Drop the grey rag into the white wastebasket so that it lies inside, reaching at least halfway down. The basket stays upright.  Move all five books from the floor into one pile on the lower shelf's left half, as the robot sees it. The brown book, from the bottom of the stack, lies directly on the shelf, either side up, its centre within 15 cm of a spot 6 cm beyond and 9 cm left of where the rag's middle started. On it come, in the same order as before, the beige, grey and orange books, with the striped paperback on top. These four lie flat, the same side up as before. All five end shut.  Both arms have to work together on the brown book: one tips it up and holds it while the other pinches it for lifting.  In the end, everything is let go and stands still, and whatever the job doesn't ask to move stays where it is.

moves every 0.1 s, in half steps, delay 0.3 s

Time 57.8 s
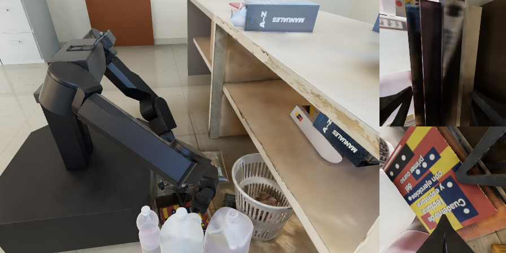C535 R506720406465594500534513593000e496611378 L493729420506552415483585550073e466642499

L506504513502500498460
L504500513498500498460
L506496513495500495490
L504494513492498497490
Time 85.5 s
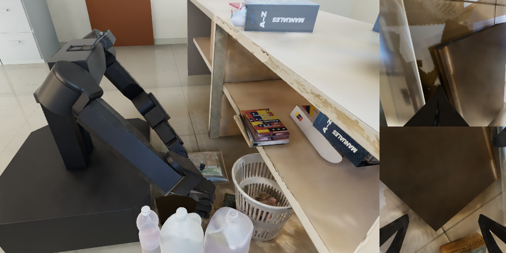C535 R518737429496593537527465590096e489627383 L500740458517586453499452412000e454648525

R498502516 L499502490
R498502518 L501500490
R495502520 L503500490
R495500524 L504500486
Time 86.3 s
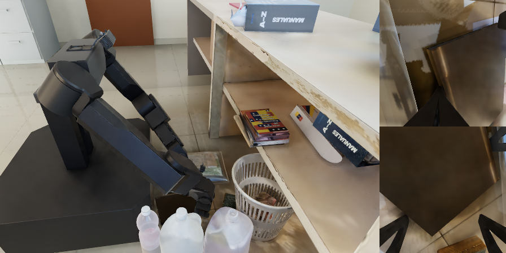C535 R518737431496593536527466590096e489627384 L500741455517587453499452412000e454649522

R492496527 L508492485
R492496529 L508490487
R492496529 L508490487
R492496529 L508490487
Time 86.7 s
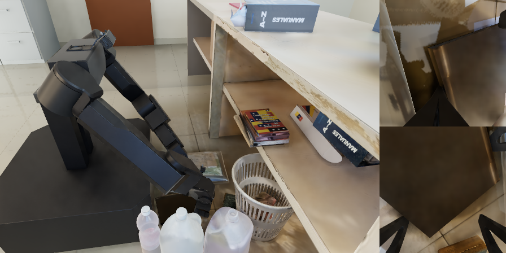C535 R518738430497594535527467590096e489627385 L500742454517587454500453412000e454649521

R492496529 L508490487
R492496529 L506492489
R494496527 L503494492
R494496525 L505494493
R493496525 L505494493
R493496525 L505494493
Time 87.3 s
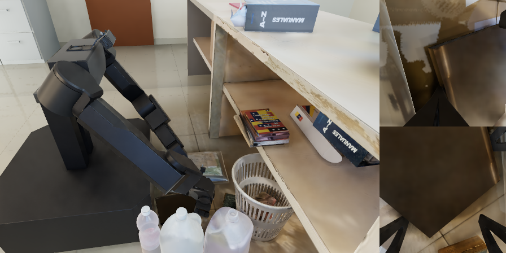C535 R518738430497594535527468591097e489627385 L500742454516587454500454411000e455649520

R493496523 L505494493
R493496525 L505494493
R493496523 L503494492
R493496525 L503494492
R493496523 L503494492
R493496523 L503494492
R493496525 L503494492
R493496523 L503496494
R493496525 L505494491
R492496527 L506494489
R492494529 L506492487
R492492531 L506490485
R494486531 L506484485
R496480532 L508478483
R498472532506498501500 L510472485
R499466534508498501500 L512466486494502497500
R503454537510496503500 L514456486495502495500
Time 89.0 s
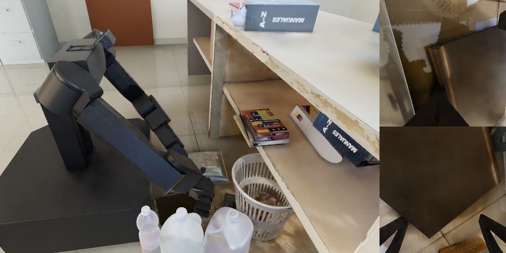C535 R518738430497594533528469591098e489627385 L501742454516588455501455411000e455649520

R507448539510496501500 L515452490495502495500
R509442540512496500500 L516448488492502497500
R509440538512496502500 L516444488494502497500
R507438537512496502500 L512442486495502495500
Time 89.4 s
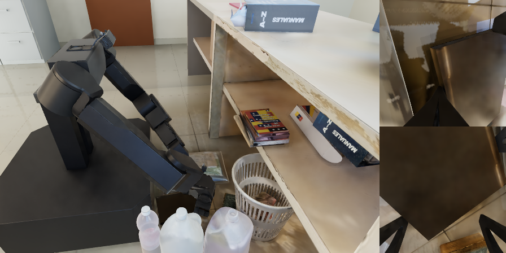C535 R518735430497595531529471591098e490625383 L502738454516589456501456410000e456648521

R507436537512496502500 L510440487493502495500
R499432536512496502500 L502440486492502497500
R493430537512496502500 L498440486494502497500
R491428535512496502500 L494438483492502497500
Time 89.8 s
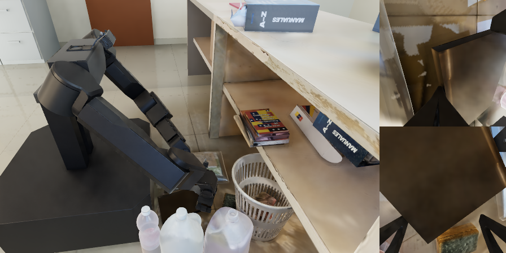C535 R520729430497595531529471591098e492620380 L503731453516589457500456410000e456646525

R491428537512496502500 L492438485492502497500
R491428537512494502500 L490440485494502497500
R489430537514494502500 L488442484494502497500
R485430532514496502500 L486442482493502495500
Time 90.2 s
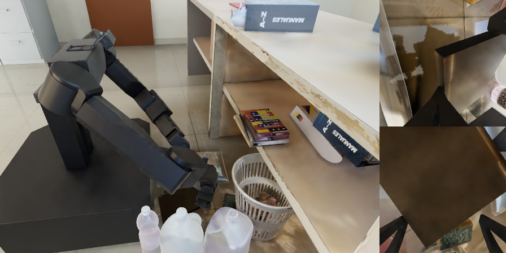C535 R519721428495595530529473592098e493615375 L502723452516589456501456410000e456645529

R480432532512496502500 L484444484493502495500
R477434533512494502494 L482448485494502497500
R477436533512494504494 L480452487494502497500
R478440531510496501491 L480456487494502497500
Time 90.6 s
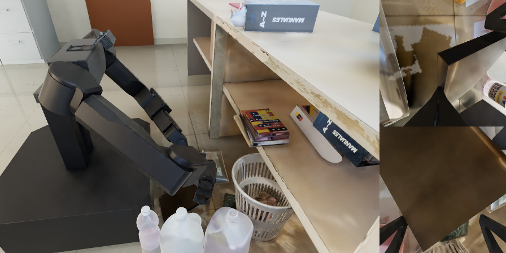C535 R517714427494595529529474592098e494610370 L499714450516588456501455411000e456644531

R476442531506494499494 L476458485494502497500
R472444530506494501492 L474462486494502499500
R472448530506494501494 L470464484494504499500
R470452528504496501490 L470468484494502499500
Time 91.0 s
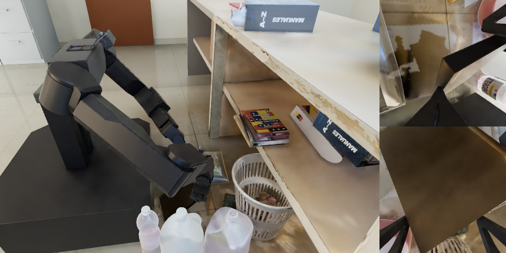C535 R513708425493596526529477593090e493606366 L496708449516588456501455411000e455644533

R466458526504496501492 L468472484494502497500
R472464530510494501494 L478480487494502497500
R470468530510494503492e503484494 L480482487494504499500
R472470528508494503492e503486496 L481482489494502499500
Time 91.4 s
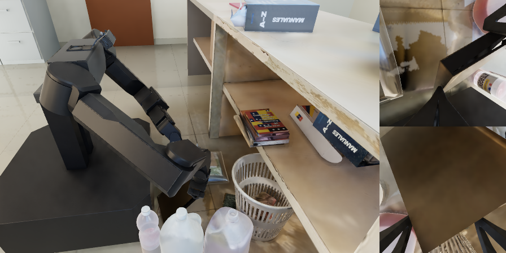C535 R510703423495598521528482594083e493603363 L492703448516588456501455410000e455644534

R466472528506492503494 L480480487494502497500
R470476528508494501500 L486484488494502497500
R466478526507494505492 L486484488494502497500
R465478523507494505492 L484482488494502497500
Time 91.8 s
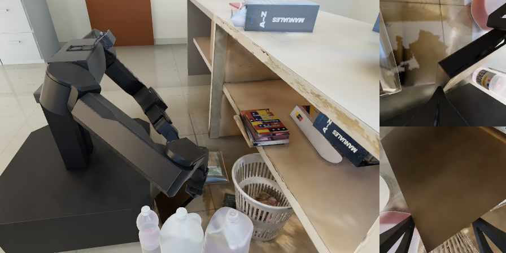C535 R509700422496598519528483594077e493601362 L489701447516588456501455410000e454645534

R461480521507494505492 L480482487494502499500
R459480521507496507500 L480482485494502499500
R463484523507496507500 L486486488494502499500
R468486524507494507500 L491488489494502497500
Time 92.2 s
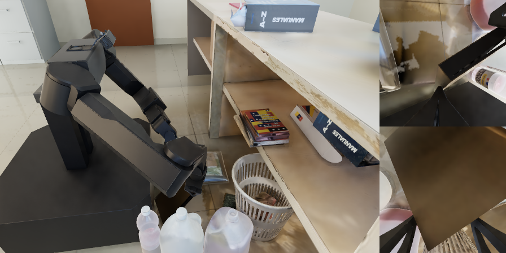C535 R508699422498599517527484595073e493601361 L488700447516588456501456410000e453645534

R470488526509496505507 L495488491494502497500
R472488526509496505500 L495488489494502497500
R472488526509496507500 L495488491494502497500
R472488526509496507500 L495490491494502497500
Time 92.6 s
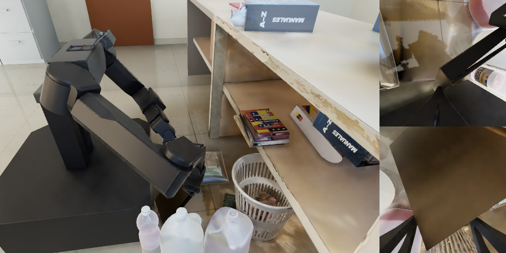C535 R506698421498599516527486595072e493600360 L486699446516588456501455410000e453645534

R472488526509496507500 L495490491494502497500
R472488526509496507500 L495490491494502497500
R472488526509496507500 L495490491494502497500
R472488526509496507500 L495488491494502497500
R472488526509496507500 L495490491494502497500
R472488526509496507500 L495488491494502497500
R472488526509496507500 L495488491494502497500
R474486527510496501500 L499490492494502497500
R476484527512498498500 L505490495494502497500
R476484527513500496500 L509490495
R478482529515502494500 L512492500
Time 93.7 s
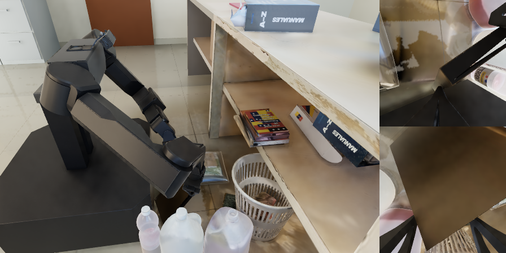C535 R506698421499599515527486595072e493601360 L486699446516588456501455411000e453646534

R480480532515502494500 L518490500
R480478532515502494500 L522490503
R482478532515500492500 L526488504
R482478532515500492500 L526488504
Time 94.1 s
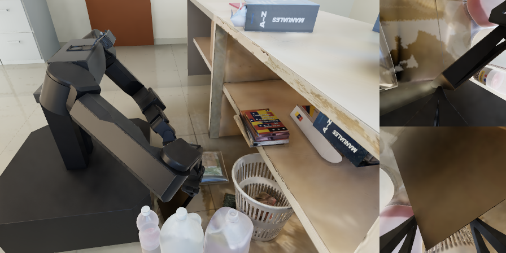C535 R507698420506599516528483594071e491602358 L486699445515588455500454411000e453645534

R480478532513500494500 L526488504
R480478532513500494500 L526488502
R480480532513500494500 L526488502
R478482531515500494500 L524488501
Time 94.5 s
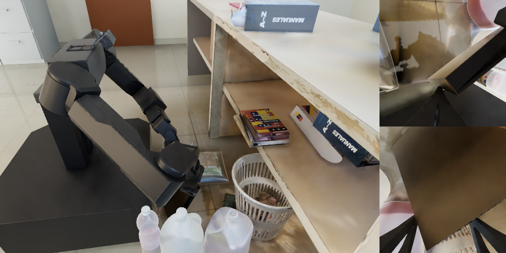C535 R508697420516597517530479593071e488603355 L488699446515588455499454411000e453645534

R474488529514498498500 L518492498
R472492528512496502500 L515494496
R472498528510496503500 L509498495
R470502528510496503500 L505500493
